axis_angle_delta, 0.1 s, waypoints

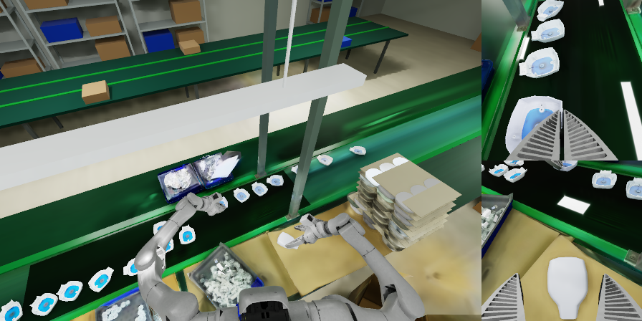R 422 -243 121, 26 53 -81, 80 -59 -13, 119. L 669 122 76, 36 -47 -81, -90 -39 -18, 2. Camera -113 58 1300, 69 -5 -72, -9 -100 -2

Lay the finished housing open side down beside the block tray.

right position: 3.0 3.4 1.6; rotation: 0.94 -0.03 -0.33 10.0; gripper: 12.0
left position: -0.9 -0.3 3.3; rotation: -0.91 0.35 0.23 12.7; gripper: 0.0
